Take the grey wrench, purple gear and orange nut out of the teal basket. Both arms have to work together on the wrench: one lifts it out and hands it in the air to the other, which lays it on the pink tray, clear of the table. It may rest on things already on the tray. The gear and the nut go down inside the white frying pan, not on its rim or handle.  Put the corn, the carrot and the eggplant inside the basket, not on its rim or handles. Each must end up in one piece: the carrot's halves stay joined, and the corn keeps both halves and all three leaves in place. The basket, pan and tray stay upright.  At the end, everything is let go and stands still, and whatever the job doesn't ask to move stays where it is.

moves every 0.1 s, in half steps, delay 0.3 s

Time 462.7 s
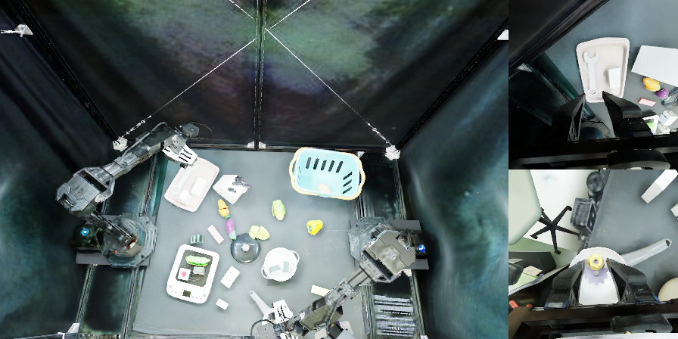C566 R514812235456589485471502596041 L428786378499600501587501450032

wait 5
R500476500
R498456499
R490420510503494502500
R482394519507488505500
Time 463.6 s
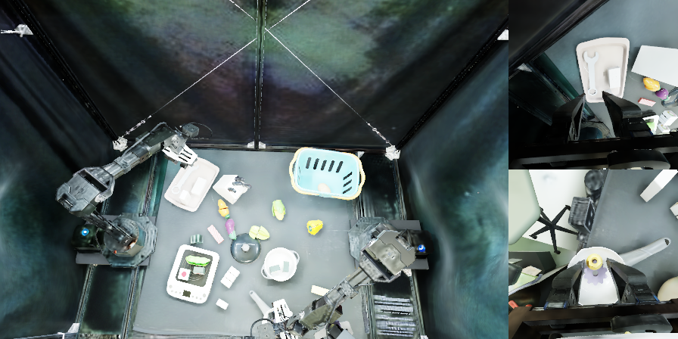C566 R514812235457589485472502596041 L428786378499600501587501450032

R468392561518474502500
R456400596527460499500
R446422625531454494500
R441438636532450493500
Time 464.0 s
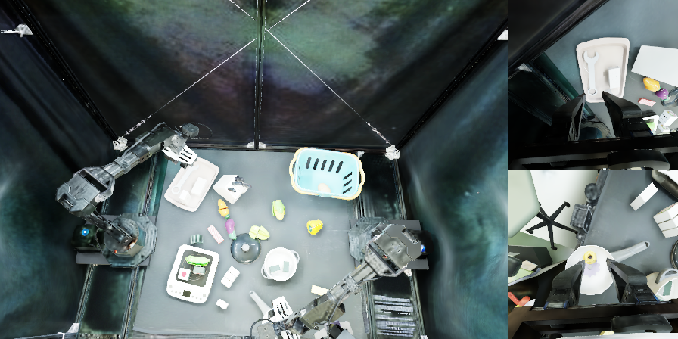C566 R513800240459591489461494592041 L428786378499600501587501450032

R444458636528448490500
R444466636524448490500
R444480636517448490514
R443496638515450489514
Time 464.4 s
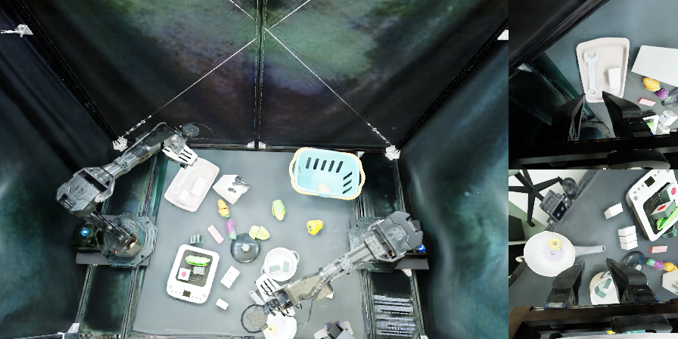C566 R504791264467594497431478569041 L428786378499600501587501450032

R443510638512450489508
R442514635508450491500
R442522635505452493500
R440524634502452497500
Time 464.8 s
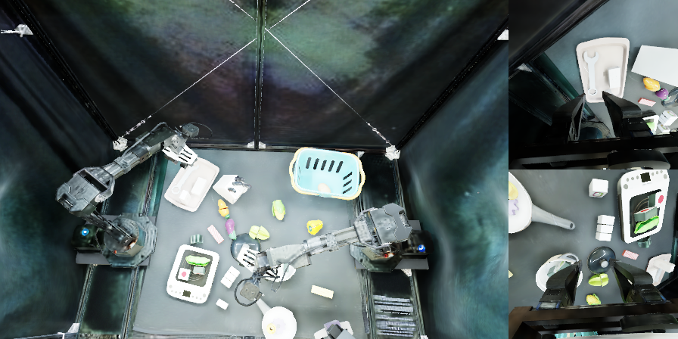C566 R495790286474597498412477541054 L428786378499600501587501450032

R444524624501454498500
R447522614500454500500
R458518583497466501500
R467514555496476502500
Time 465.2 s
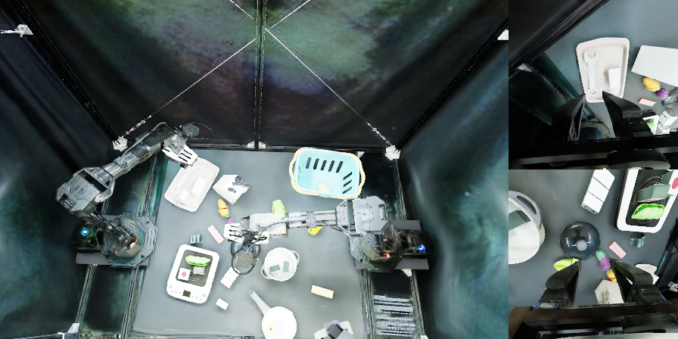C566 R484796313480598495402480504054 L428786378499600501587501450032

R480506525498490503500
R488496504
R491492492
R492490494
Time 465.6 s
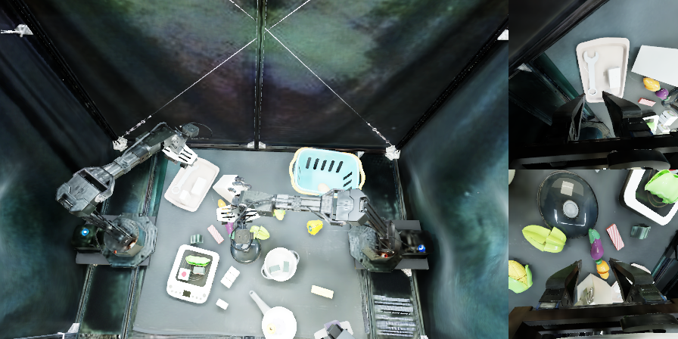C566 R479800326482598492403481488054 L428786378499600501587501450032

R492490494
R494492491
R497496493
R499496494
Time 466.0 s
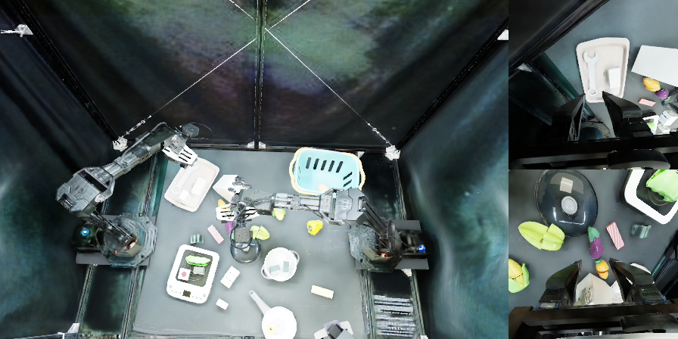C566 R478800326481598491403480487054 L428786378499600501587501450032

R497496498
R498496499
hold
hold
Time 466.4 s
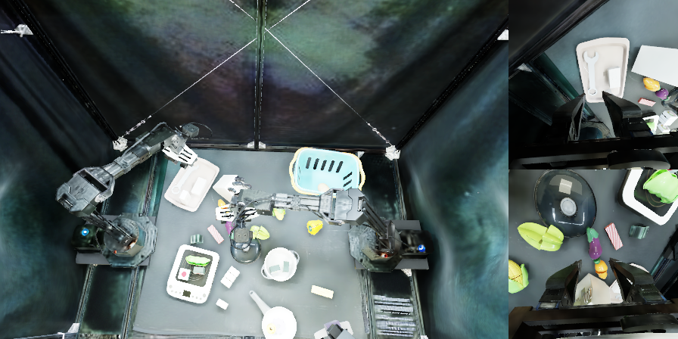C566 R478799326481598491403480487054 L428786378499600501587501450032

hold
R496516495500504500500
R494536491500506500500
R492558487499506497500
R497572491
R499566494
R499558497
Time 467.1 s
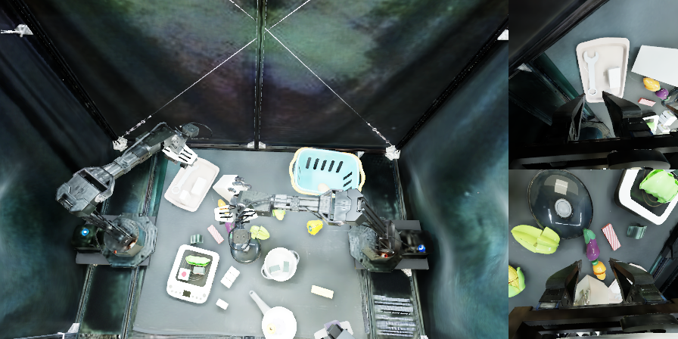C566 R476801325479597492403478489054 L428786378499600501587501450032

R503548499
R504544498
R507530497
R508522496
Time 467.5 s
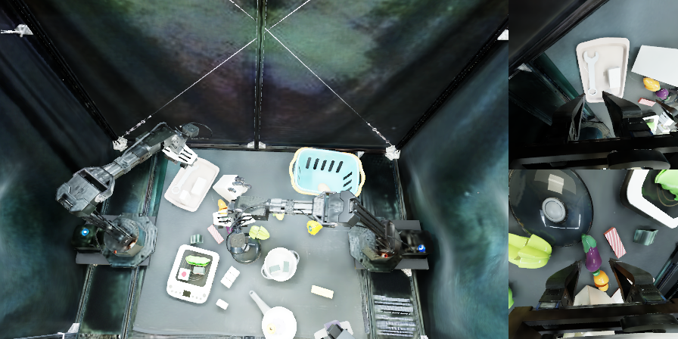C566 R475810324479597492403479489054 L428786378499600501587501450032

R508518496
R510516500
R509514501499502497460
R509514501499502497460
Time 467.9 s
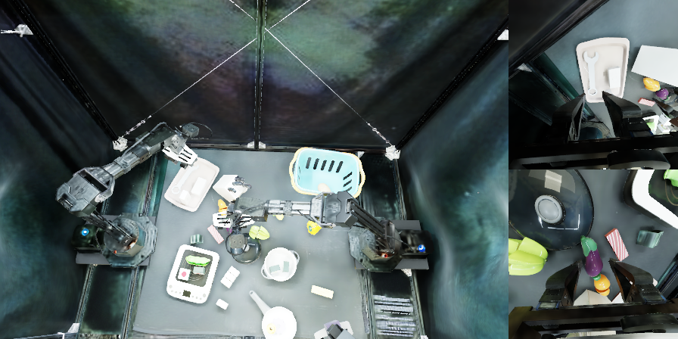C566 R474813323479598492403479489054 L428786378499600501587501450032

R507512500499502497460
R507510500499500497467
R507510500499500497467
R507510500499500497467
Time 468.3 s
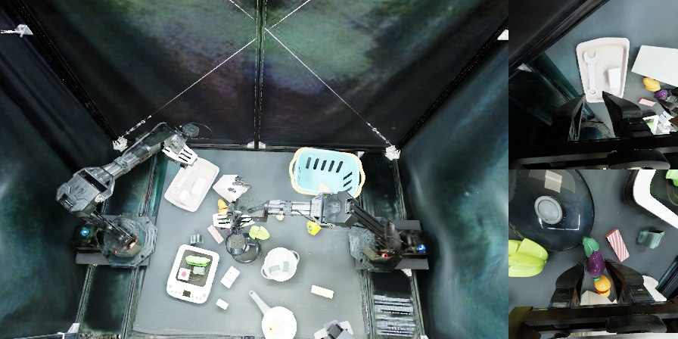C566 R474813323479597492403479490034 L428786378499600501587501450032

R507510500
R507510500
R507510500
R507510500
R507510500
R507510500
R507510500
R507510500
R507510500
R507510500
R507510500
R507510500
R511492502
R515474506
R534446511496516495490
R544416520495532497490
R555394533493550500490
R567394543491564499490
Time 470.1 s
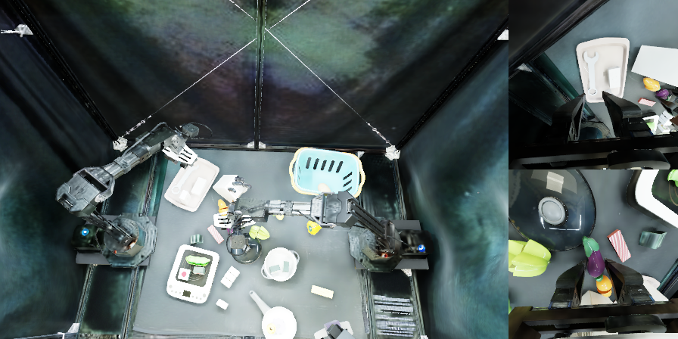C566 R477812323482598491402482492034 L428786378499600501587501450032

R574404548489570498490
R573412545488570497490
R574420541488570497490
R573426538488570497490
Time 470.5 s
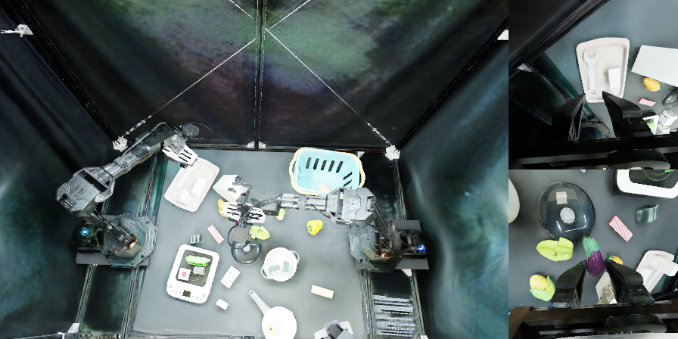C566 R486798327482598491404485524034 L428786378499600501587501450032

R572432537487570498490
R571436538488572497490
R569444540488572497490
R568448539488572497490
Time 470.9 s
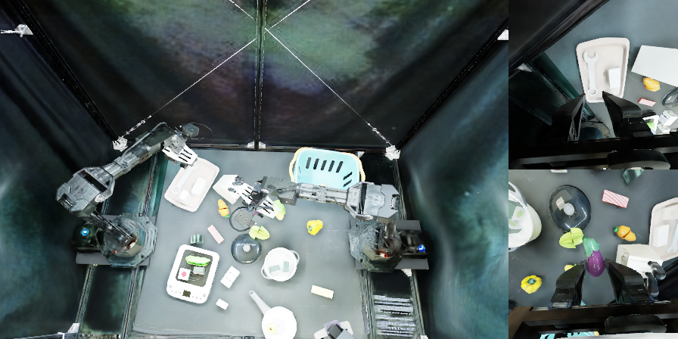C566 R500786333482598492424492564034 L428786378499600501587501450032

R566456538488570497490
R563458538489570498490
R562466537489572498490
R562470537487572498490
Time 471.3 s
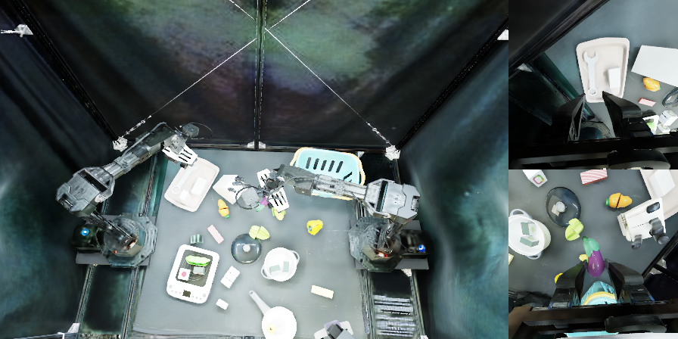C566 R512778339482598492460500592034 L428786378499600501587501450032

R561476539488572499490
R561482539489570498490
R559488538489570498490
R558492539488570497490
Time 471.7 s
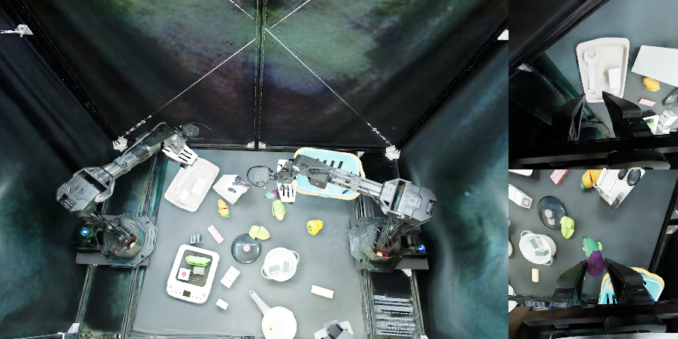C566 R524772346480598493511510599034 L428786378499600501587501450032

R556498538488572497490
R553502539488572499490
R552508538488572499490
R552512540490572500490
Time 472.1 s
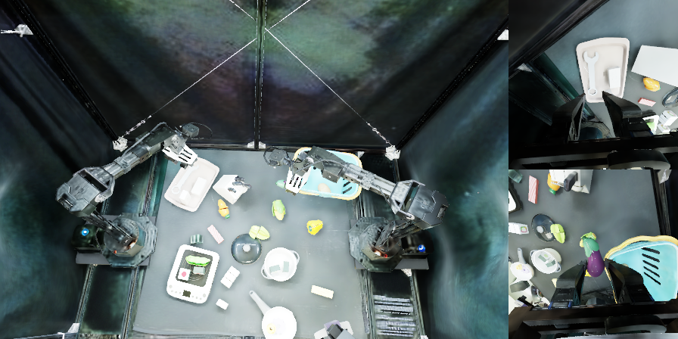C566 R533771351479598494548515586034 L428786378499600501587501450032

R552522540488570499490
R551528539490570500490
R552552540488572499490
R551568539490572500490
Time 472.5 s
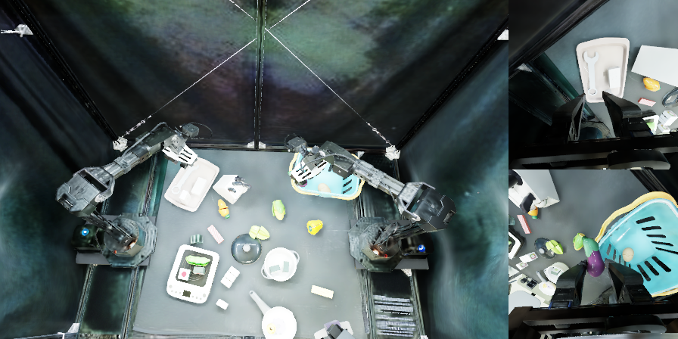C566 R542773356478598496581520554034 L428786378499600501587501450032

R543594532491558499490
R532610527494542498490
R519598518497524498490
R512578511498512499490
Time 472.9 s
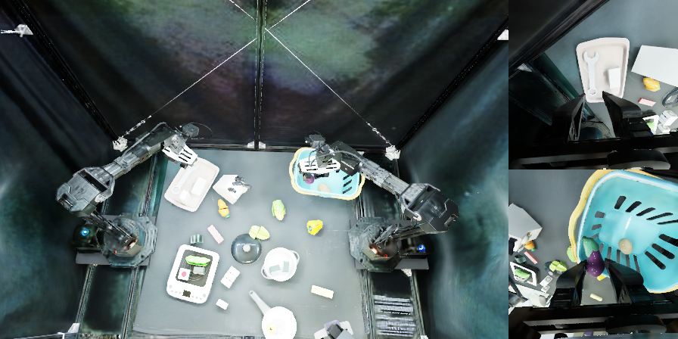C566 R552784362477597499597523508034 L428786378499600501587501450032

R507546507
R505524506
R505510506
R505508506
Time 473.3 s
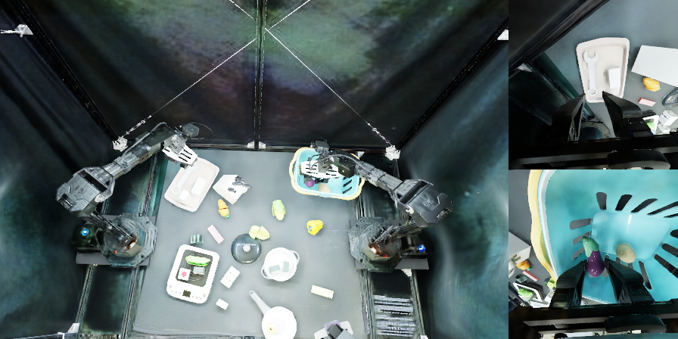C566 R554796364477597500597523497034 L428786378499600501587501450032

R505508506
R507508505
R505506503
R503504502
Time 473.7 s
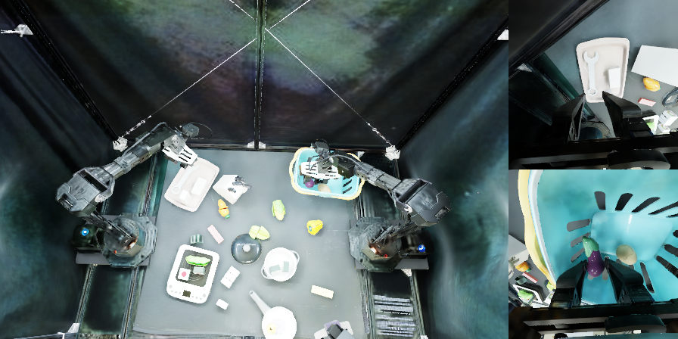C566 R554798364477597500597523497034 L428786378499600501587501450032

hold
hold
hold
hold
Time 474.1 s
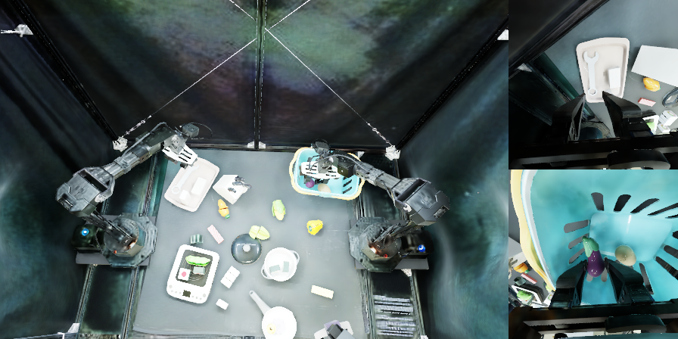C566 R554798364477597500597523497033 L428786378499600501587501450032

R497510501499508504490
R494520501500518510490
R494536501499518509490
R496546499498514506490
R498544499498508503490
R499534497
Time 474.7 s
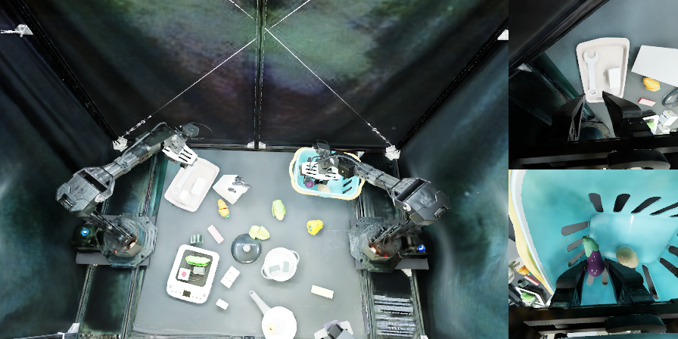C566 R554802365474596502596526491033 L428786378499600501587501450032

R501520498
R499508497
R501504496498500499514
R502504497498500499512
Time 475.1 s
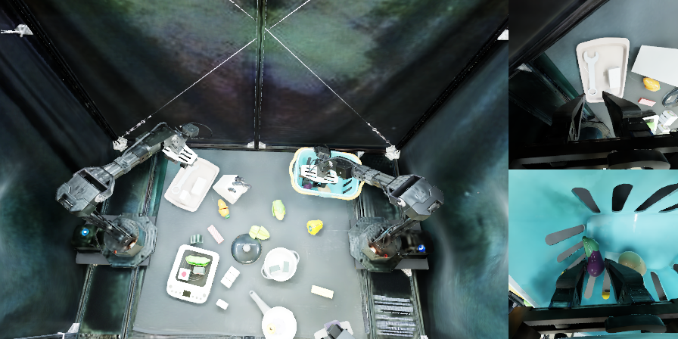C566 R553807365472596502595528488033 L428786378499600501587501450032

R501502496498500499510
hold
hold
hold
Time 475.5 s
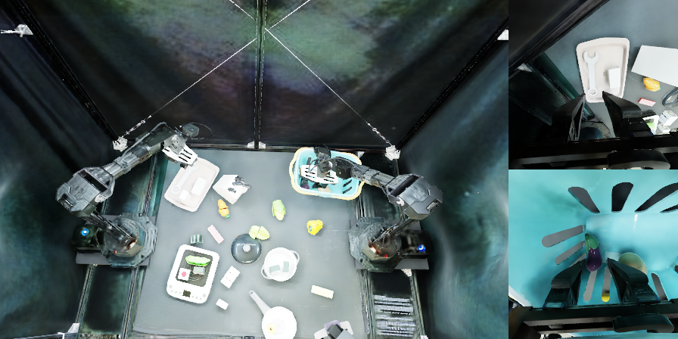C566 R554808365472596502595528487044 L428786378499600501587501450032

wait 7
R499478502
R500456500
R495422504
R490400508
